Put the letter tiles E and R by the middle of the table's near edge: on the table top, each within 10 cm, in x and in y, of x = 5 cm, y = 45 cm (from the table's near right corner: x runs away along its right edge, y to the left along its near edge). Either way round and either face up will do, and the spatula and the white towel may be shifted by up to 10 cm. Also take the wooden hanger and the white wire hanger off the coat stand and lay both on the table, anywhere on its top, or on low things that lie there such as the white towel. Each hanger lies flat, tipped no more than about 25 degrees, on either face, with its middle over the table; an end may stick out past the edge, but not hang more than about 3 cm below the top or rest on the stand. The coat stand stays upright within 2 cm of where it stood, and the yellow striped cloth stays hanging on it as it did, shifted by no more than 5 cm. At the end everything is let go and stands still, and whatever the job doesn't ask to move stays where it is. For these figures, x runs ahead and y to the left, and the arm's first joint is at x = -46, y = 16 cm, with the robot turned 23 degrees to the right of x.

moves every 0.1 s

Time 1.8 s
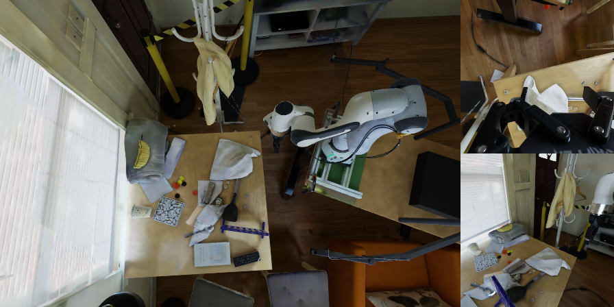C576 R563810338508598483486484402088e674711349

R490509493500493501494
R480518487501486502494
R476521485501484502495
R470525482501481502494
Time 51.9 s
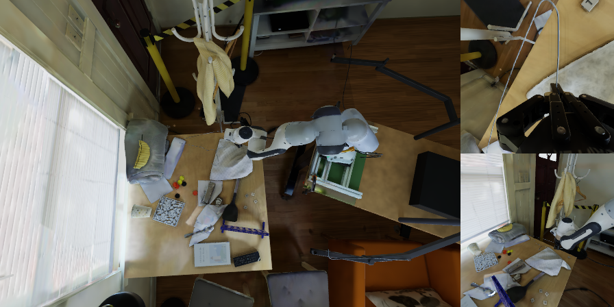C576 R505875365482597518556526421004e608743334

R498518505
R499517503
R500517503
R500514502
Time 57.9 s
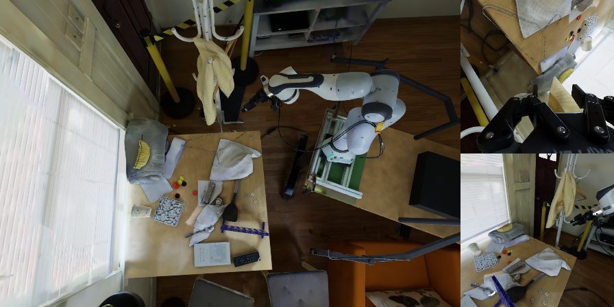C576 R519814393427562471473435429059e651713361

R512461524482519509500
R511460526481519509506
R511458527480520510500
R510457528480520510500
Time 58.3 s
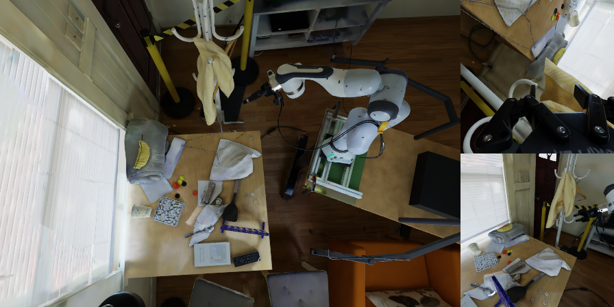C576 R521803400417550474469421447066e658712361

R511457530480521511500
R510457531480521511505
R509458532480521511505
R508458533480520511507
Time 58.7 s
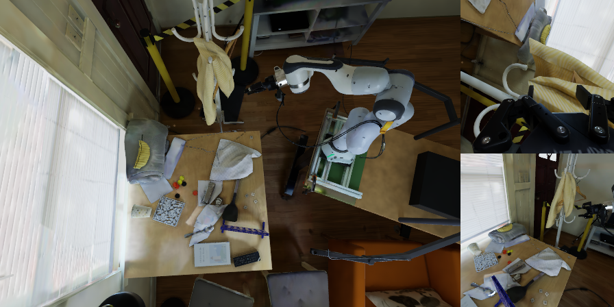C576 R521791408409537482470410468071e663711361

R508459535479520511500
R506458537479520511505
R504458539480520511500
R502457541480521511506
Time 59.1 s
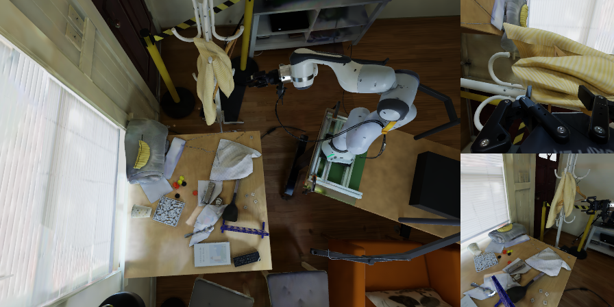C576 R522779417403523493477403491076e667711361

R501458543480521510500
R501459544480522510506
R501460545480522509500
R501461545480522509505
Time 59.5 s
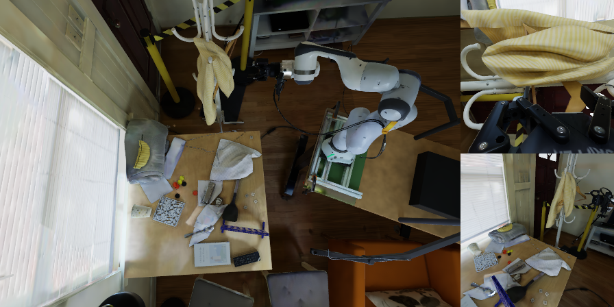C576 R521768425401513505488401510082e668711360

R502462545480521509500
R502463545479521509506
R501464545479521508500
R501477534484516505500
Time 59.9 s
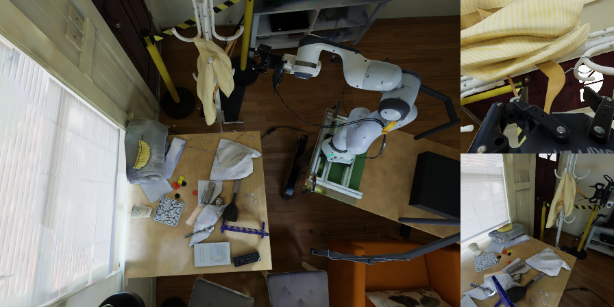C576 R521753437403503523504405530089e668711360

R500490523489511502500
R500502515493507499500
R500507511494505498500
R500508510495505498500
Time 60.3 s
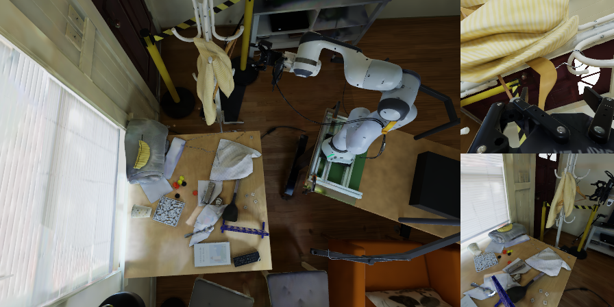C576 R521751440404502527508406534089e667711361

R500506510496505498500
R500504508497504498500
R500503505498502498500
R500501502
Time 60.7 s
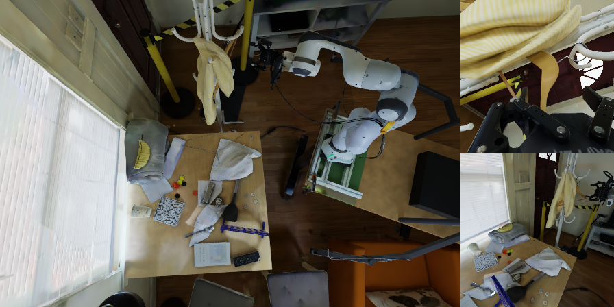C576 R521752442405505530507407537089e666711361

hold
hold
hold
hold
R487501505
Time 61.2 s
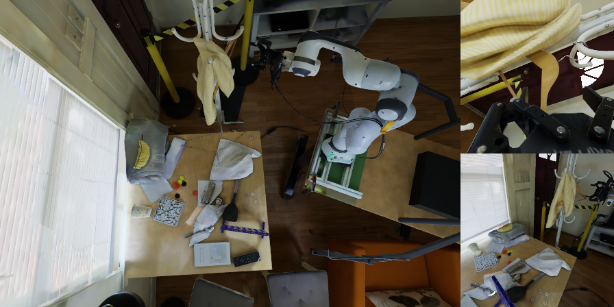C576 R520752442405505530507408538089e665711361

R473502511
R460504516
R465505513
R462506514
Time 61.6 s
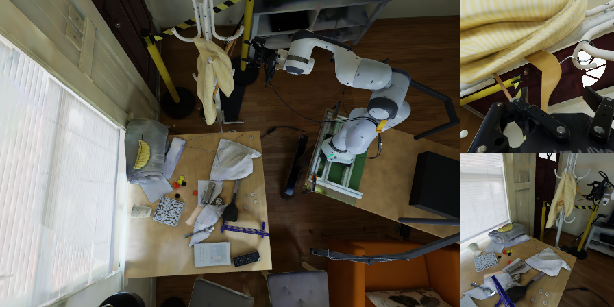C576 R513753445405506530507408538089e657712363

R464504514500499501500
R466501514
R472500511
R475499509
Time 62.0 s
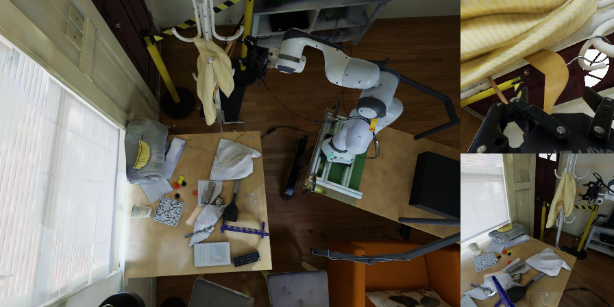C576 R504755449405506530507408539089e648714365

R478498507
R481497506
R486497504
R488498503
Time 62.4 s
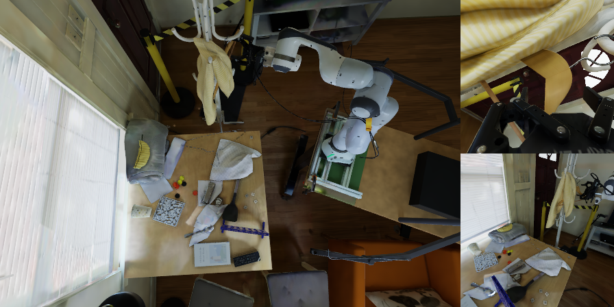C576 R500755450405505530507408539089e644716366

R489498503
R489498503
R488498503
R488499503
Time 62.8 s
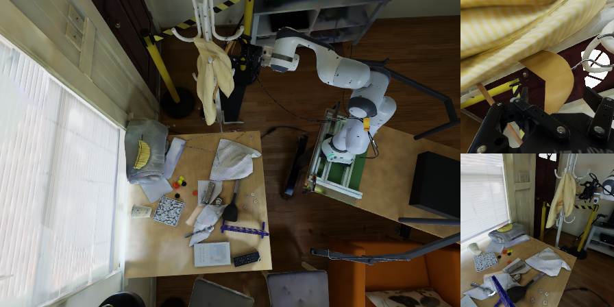C576 R497754451405505530508408539089e642717367

R490499502
R493499501
R496499501
R498498500
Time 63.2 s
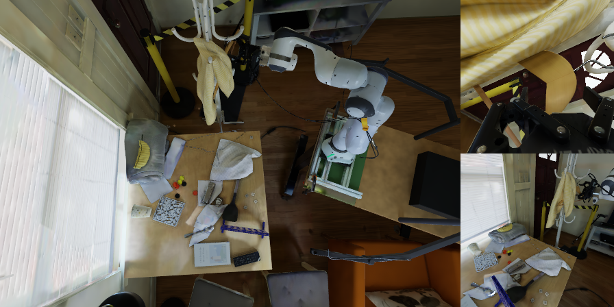C576 R495755452405505530508408539089e640718367

R499498500501499499460
R499498500501499499460
R499499500501499499460
R499500500501499499460
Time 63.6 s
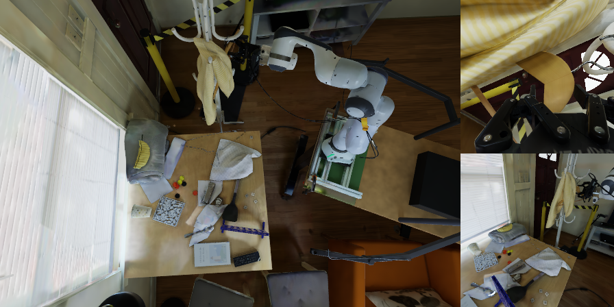C576 R495754452405505530507408538065e640718367

R500501499500499500460
R500501499500499500460
R500500499500500500460
R500500499500500500460
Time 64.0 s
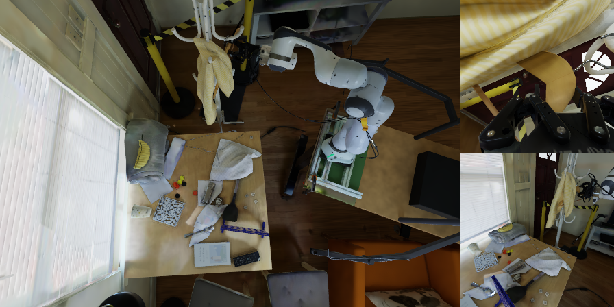C576 R495754452404505529507408538053e640718367

R500500499500500500460
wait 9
R501494501
R501488502
R502484504
R503481506
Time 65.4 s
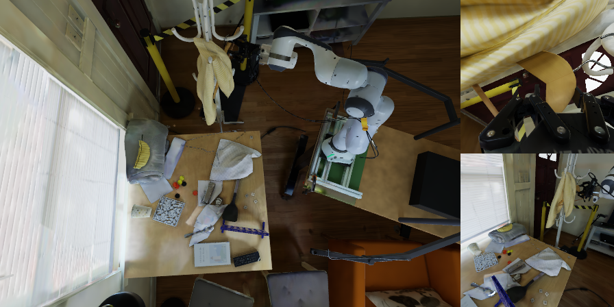C576 R495753452404505529506408538053e640718367

R504480509
R505481511
R506481514
R508480518
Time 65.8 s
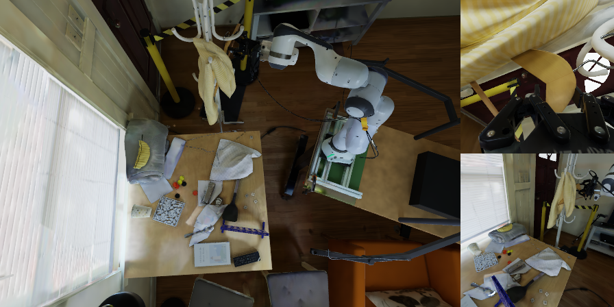C576 R495750454404506528505407537053e640718368

R513482531
R518485543498502502490
R514490535
R511494535500501502490
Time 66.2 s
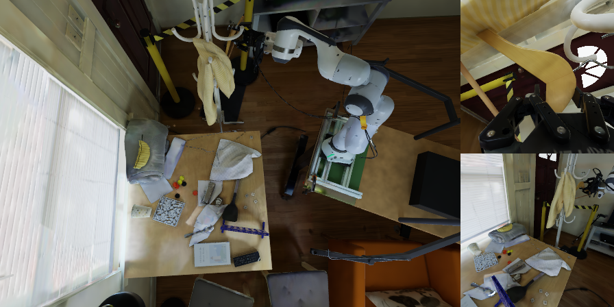C576 R501746464405506531506408538053e640718370

R509498535
R510500539500500502490
R512500544500501502490
R513499546
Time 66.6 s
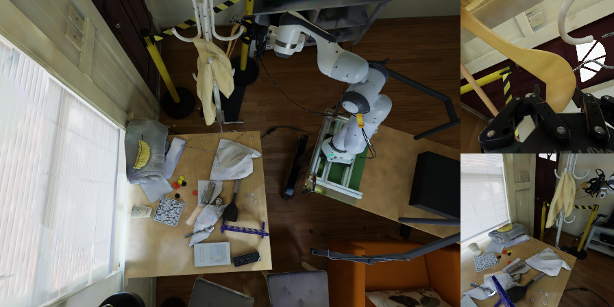C576 R505746476406506534507408538053e639719372

R512498545500501502490
R512498545
R511498545501501501490
R511499544
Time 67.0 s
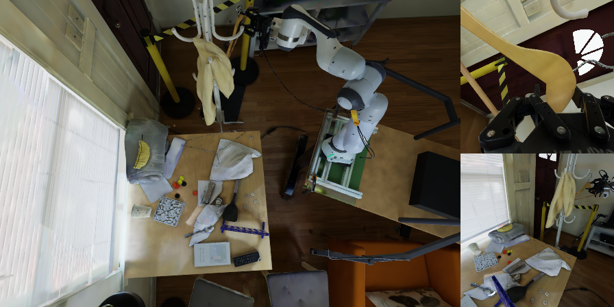C576 R510747487407506536509408538053e637721376

R515503539502499499490
R520508534503498497490
R523515513504495494490
R525519494505492491490
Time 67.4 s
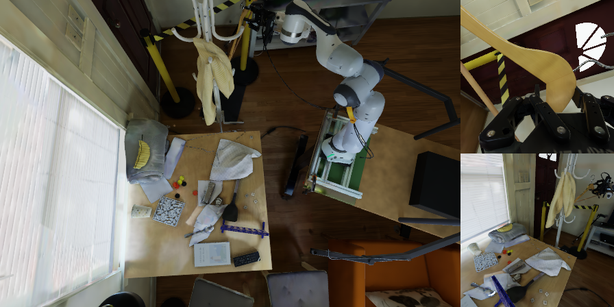C576 R517751499408510537504406534053e636723380

R527524478506490490490
R522517475504492493490
R526516469504491493490
R529517464506490492490
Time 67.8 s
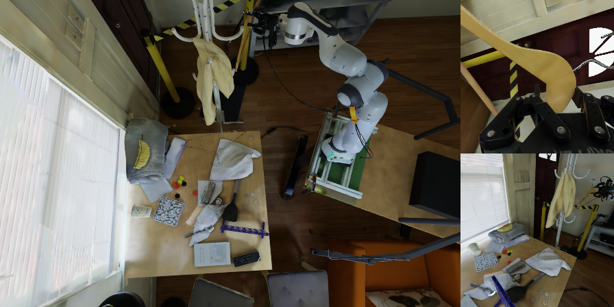C576 R522758495407518532492405530053e640721378

R533520460507489490490
R529516464506491492490
R529517461505490492490
R529520458506489491490
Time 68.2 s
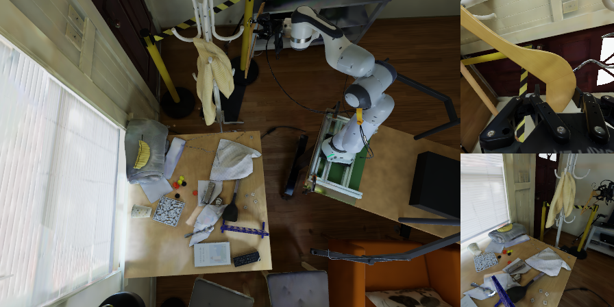C576 R529764489408527528480405524053e646718375

R531524455506488489490
R526518461505490492490
R525518458504489492490
R524520455504489490490
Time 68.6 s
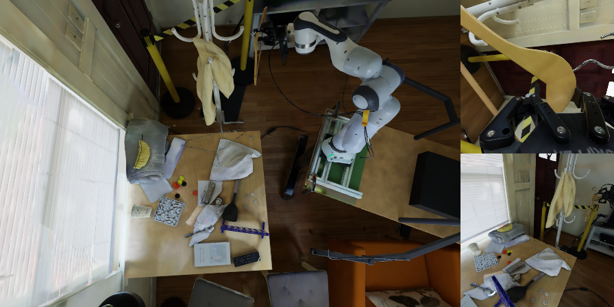C576 R535771481409536522467407517053e651715372

R524524451505488488490
R519517459503490492490
R518517457502491492490
R517520455502491490490
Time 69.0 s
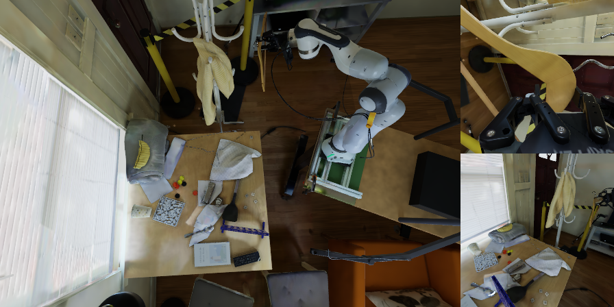C576 R539778471412545515456411509053e656713369

R517524450502490488490
R514517459501492491490
R513516458500492491490
R513518456500492489490
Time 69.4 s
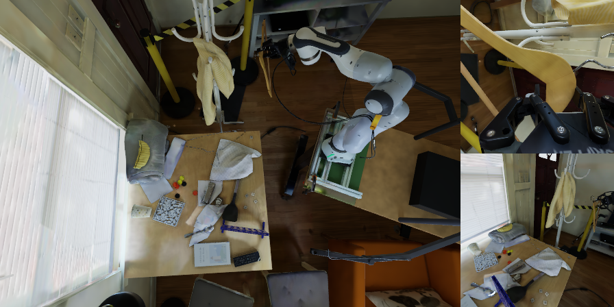C576 R541784461417555509445416503053e660712366

R512518458500493490490
R510519454500492489490
R509521451500491488490
R509520454500492489490
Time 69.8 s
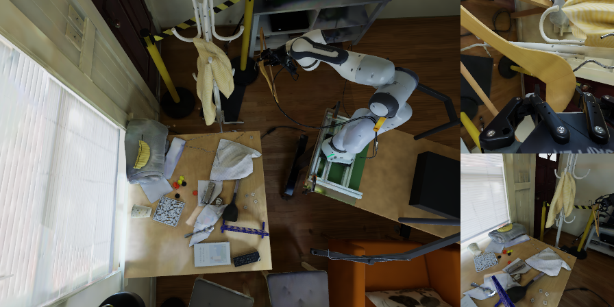C576 R542790450424565503435424496053e663712363

R508521452500492488490
R508522451499491487490
R508522451499491487490
R507522449499491487490
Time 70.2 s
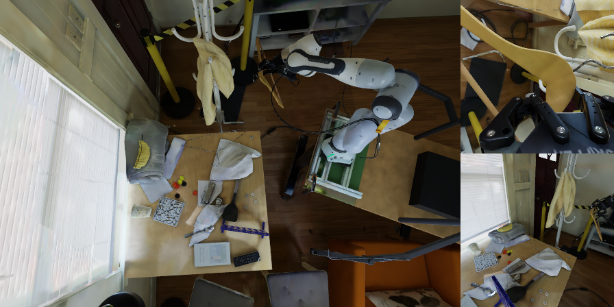C576 R542796439433575499426434489053e664711361

R507522448498491487490
R507523446497491486490
R508516458497493490490
R508516459497493489490
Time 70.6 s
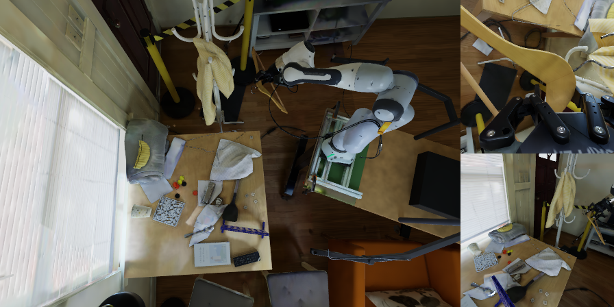C576 R540802427443582495420443483053e664711360

R508518457496492488490
R508521451496491485490
R507517459496492488490
R506519459497492487490
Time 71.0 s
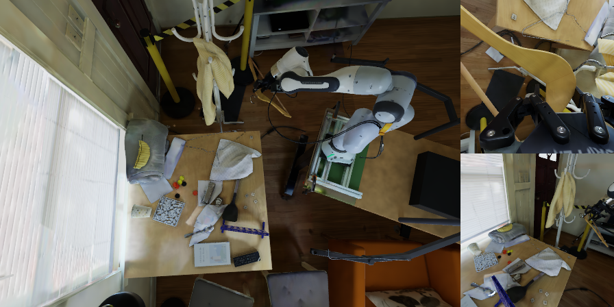C576 R539806415453588490415452477053e663711359

R506522459497492486490
R505525455497491484490
R504520463497493487490
R502520464497493486490
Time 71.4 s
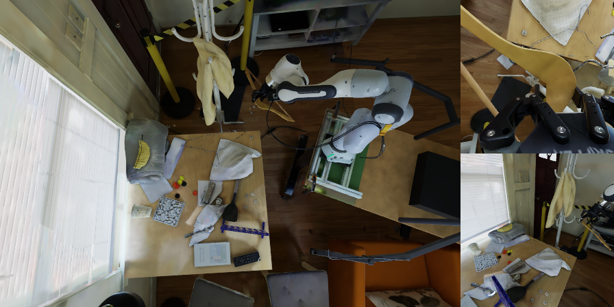C576 R539812404464593487412462470053e660711358

R502520463497493485490
R501522459497492483490
R501517467497493486490
R499518466497493486490
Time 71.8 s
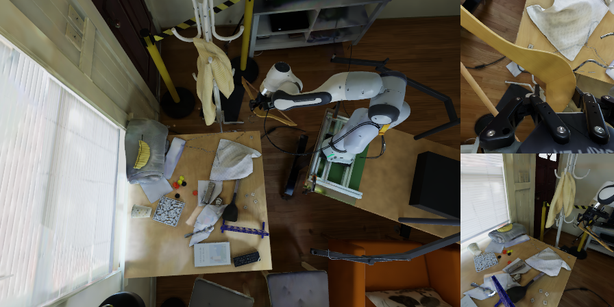C576 R538817394475596485411471465053e656712359

R499520465498492485490
R499522462498491484490
R496524459499490484490
R494525459499490484490
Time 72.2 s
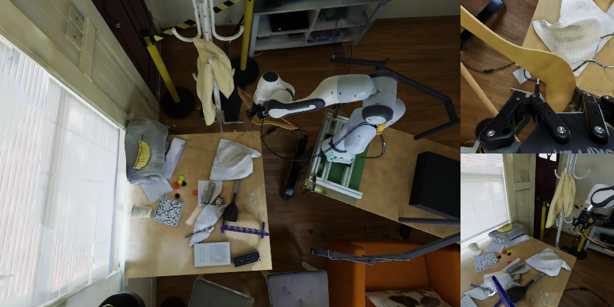C576 R536824381490598483412483456053e648714359

R494523463499491485490
R493524465499491485490
R491524466499490485490
R492521472500491487490
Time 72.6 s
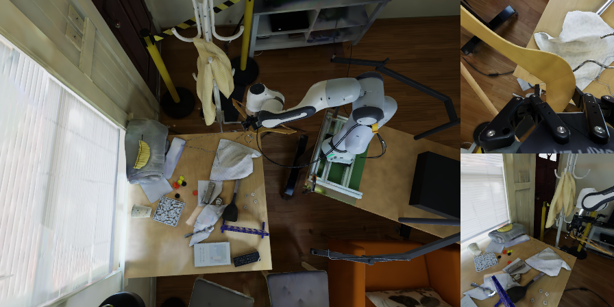C576 R532831369502598483415492447053e639717360

R489522472500491488490
R487523472501490488490
R489520476500491489490
R485522477501490490490
